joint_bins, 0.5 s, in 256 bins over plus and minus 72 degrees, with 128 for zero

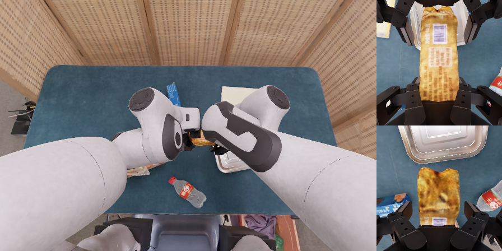R joints 20 -6 -3 -151 39 144 24, 393 -74 156, -4 37 -93, -99 -11 0, 82. L joints -16 -3 -15 -151 -46 154 51, 389 -3 153, 3 -37 -93, -100 -8 0, 44. Camera 163 -7 873, 36 3 -93, 8 -100 0

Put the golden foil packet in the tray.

128 128 128 128 127 128 129 128 128 128 128 128 128 128 128 130
